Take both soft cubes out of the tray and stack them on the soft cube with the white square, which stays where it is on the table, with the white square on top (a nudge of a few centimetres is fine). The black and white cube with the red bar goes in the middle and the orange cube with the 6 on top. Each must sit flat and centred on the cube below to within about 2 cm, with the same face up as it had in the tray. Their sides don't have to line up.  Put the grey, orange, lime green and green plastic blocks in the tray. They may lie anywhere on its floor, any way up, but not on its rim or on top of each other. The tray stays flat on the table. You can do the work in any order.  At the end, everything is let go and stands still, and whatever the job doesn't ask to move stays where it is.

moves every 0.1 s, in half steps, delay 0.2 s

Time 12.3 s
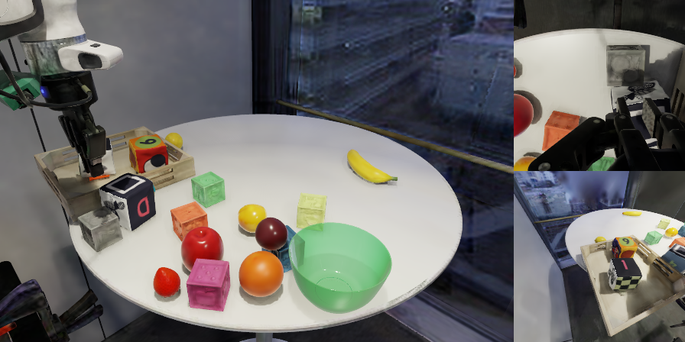C529 R428574387505600500427504568012e367458296

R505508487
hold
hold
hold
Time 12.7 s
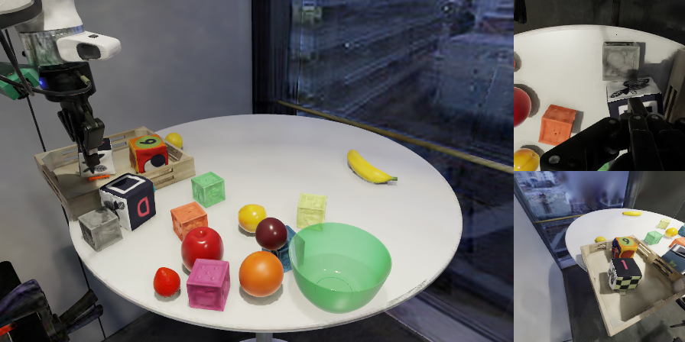C529 R428574387505600500428504569000e367458295

R493510491501498504540
R489520483502496507540
R486540480503496510540
R485556477502496511540
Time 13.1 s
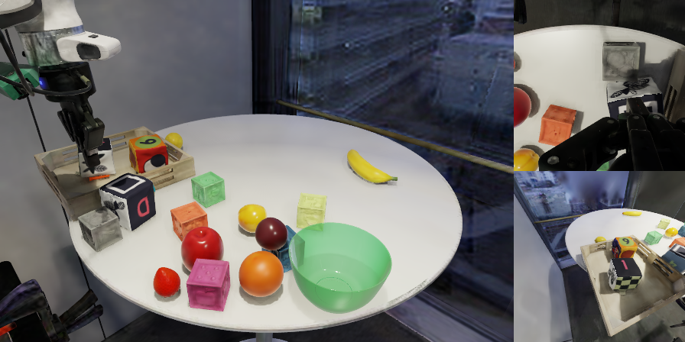C529 R428575386505600499428504569011e367458296

R486578486503496510540
R486592493503496510540
R484588496504496508537
R482578496504496508529
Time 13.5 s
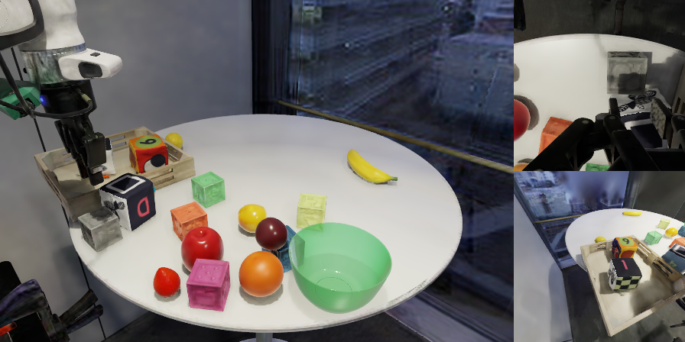C529 R427582383504600499427503569041e369458297

R485550499504496508520
R487528502504498506511
R489510502504498506500
R489504502505498504500
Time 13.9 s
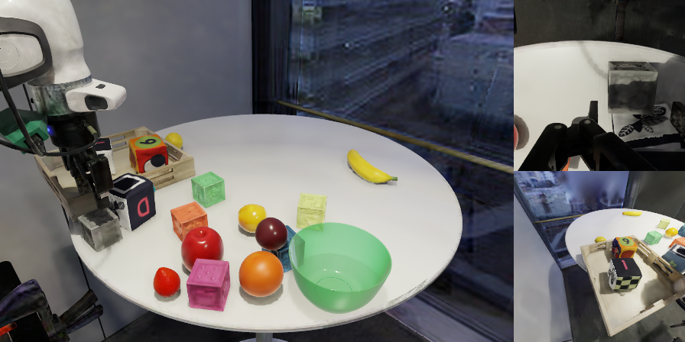C529 R427592382502600499427502568073e374456303

R489502502503496503500
R489502502503496503500
R491502501
R494502498
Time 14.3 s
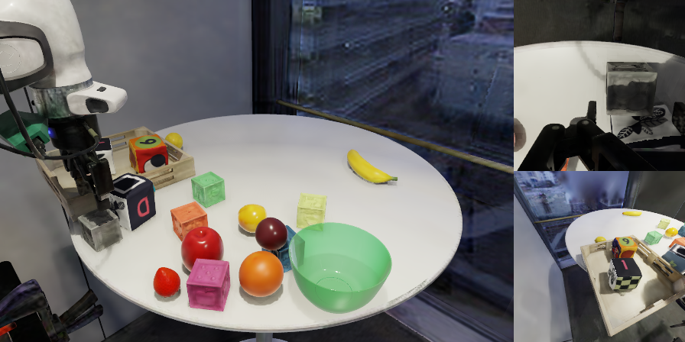C529 R426593383501600499427501568074e375456304

hold
hold
hold
hold
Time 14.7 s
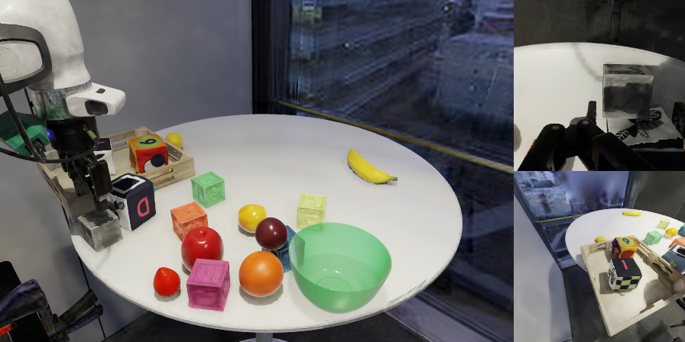C529 R425593383500600500426500567074e375456303

hold
R502516505
R504534508
R502558507
R501578504
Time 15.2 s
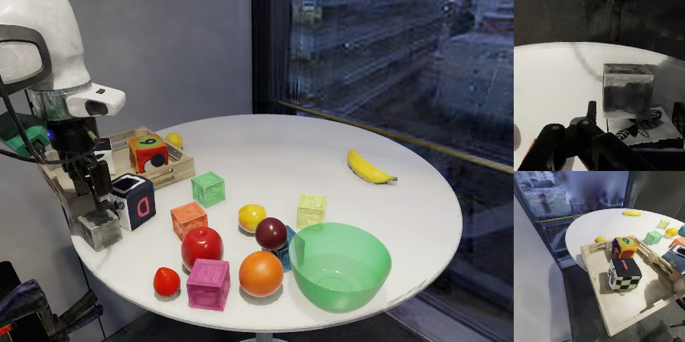C529 R426594383501600501426500567074e376456305

R499580504
R499574504
R499556504
R501542503
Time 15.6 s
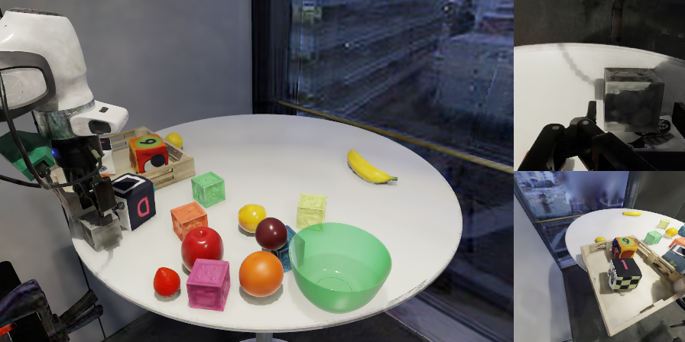C529 R425603383500600502426499568074e381456311

R501528503
R502518501
R502512501498500499460
R502510501498500499460
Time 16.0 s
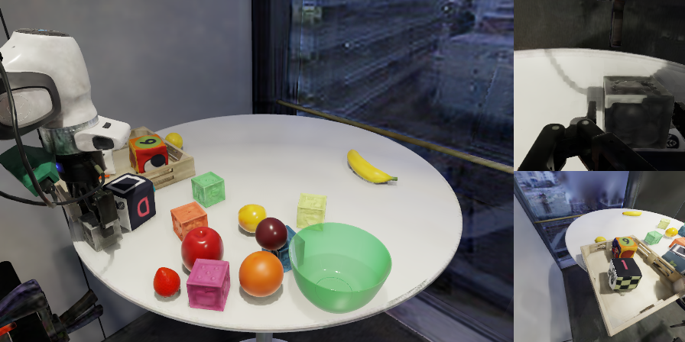C529 R425607383500600502426499567074e384457315

R502510501498500499460
R502510501496500499460
R502510501496500499460
R502510501496500499460
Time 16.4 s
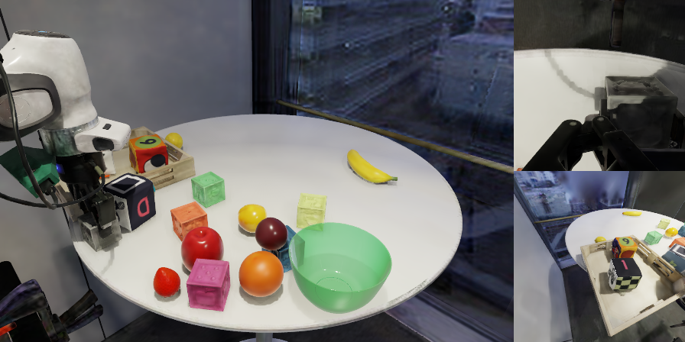C529 R425607383500600502426499567048e385457316

R502510501496500501460
R502510501496500501460
R502510501
R502510501
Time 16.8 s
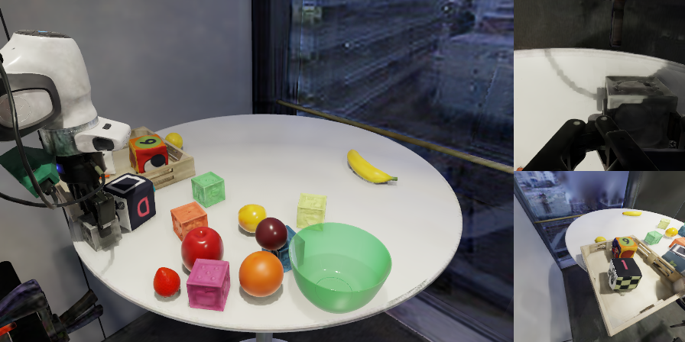C529 R425607383500600502426499567048e383456314

R499488496
R497464490
R497418490
R497376490
R499354497
R497348503500496500490
R490376516500484500490
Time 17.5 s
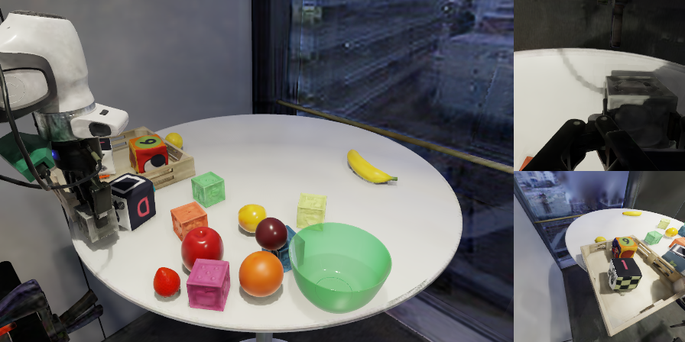C529 R425596382500600501426499567048e377457306

R485406529498474499490
R476442555497452501490
R471468579495434502490
R468488599492420504490
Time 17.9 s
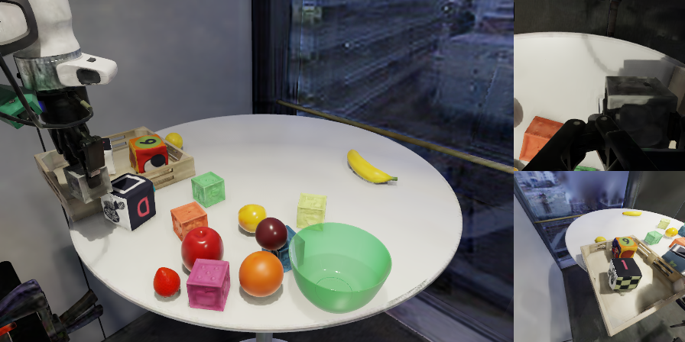C529 R424580386502600504418499558048e370458295

R469498610490414503490
R472506619489408502490
R474510625489406500490
R477520623489408500490
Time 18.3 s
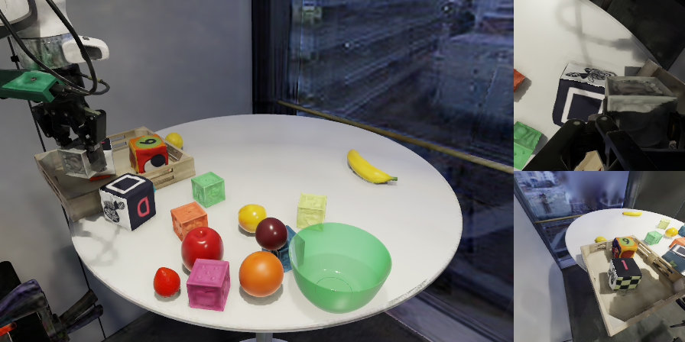C529 R418577398501600505403499524048e373457299

R477530622490410498490
R484552603490426498490
R489572588490442498490
R498602565492460497490
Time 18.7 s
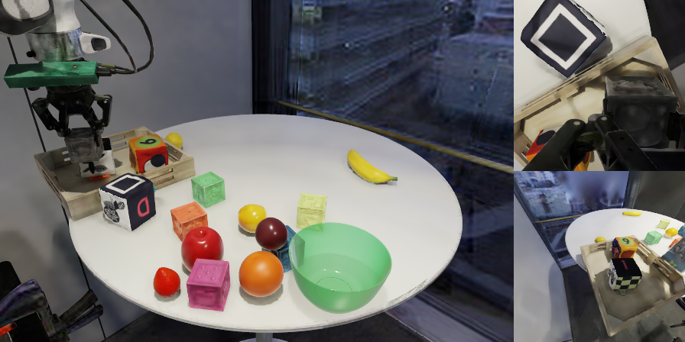C529 R412579416499600503404500473048e381457314

R501622549494472498490
R505620532496484499490
R504606523496492499490
R505582517
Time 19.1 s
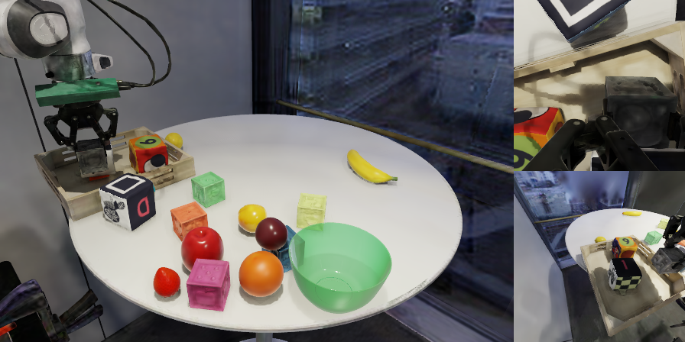C529 R410593422499600501409500458048e387459327

R505560515
R505542510
R505532508
R506522506
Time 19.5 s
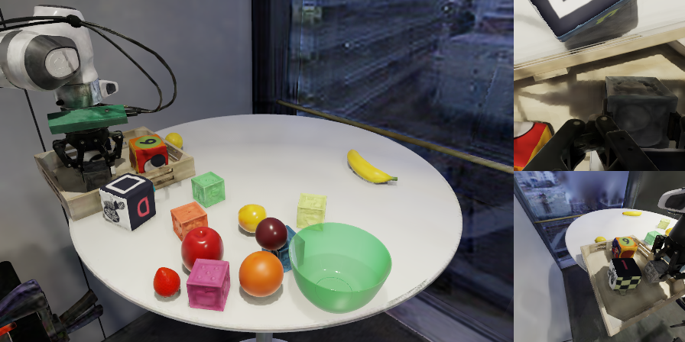C529 R410603422498600501410499456048e391462335

R506516506
R506512506
R506512506
R506510506
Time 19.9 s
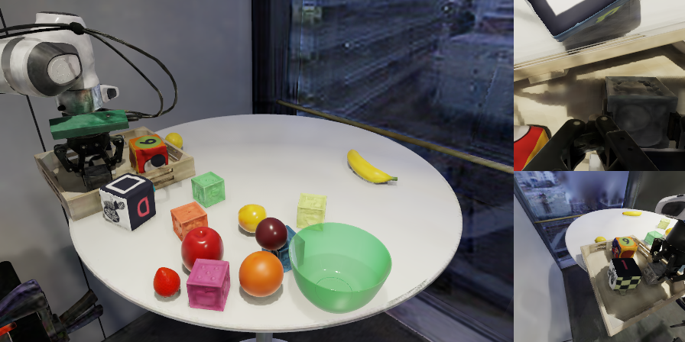C529 R410605423498600501410499455048e392462336

R506510506
R504508506
R504504506
R504500506
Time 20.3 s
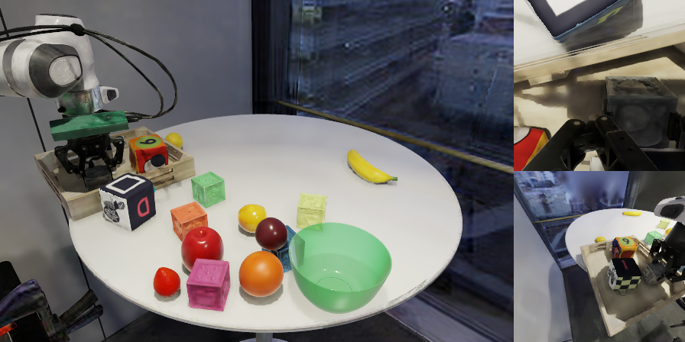C529 R410606423500600500410500456048e392463337

R503498503
hold
hold
hold
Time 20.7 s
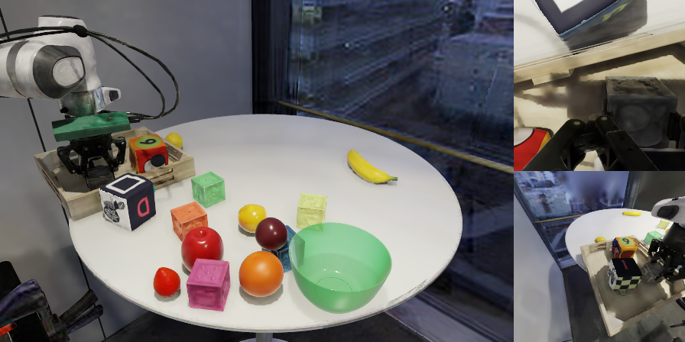C529 R411606424500600500410500456048e393463338

R497500497
hold
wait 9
R499498497499498502526
R499498497499498502526
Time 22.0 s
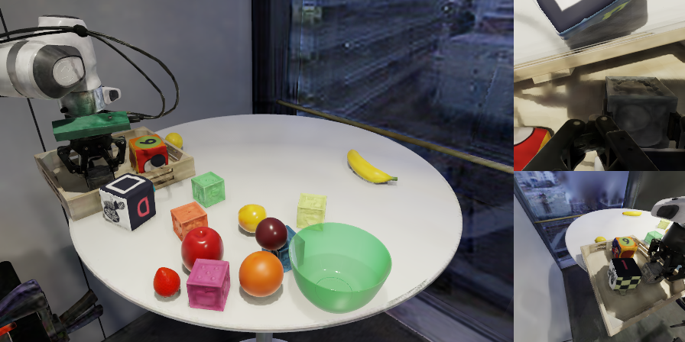C529 R411606424500600500410500456048e393463338

R499498497500498500526
R500498500500498500520
R498472495500498500511
R498446489
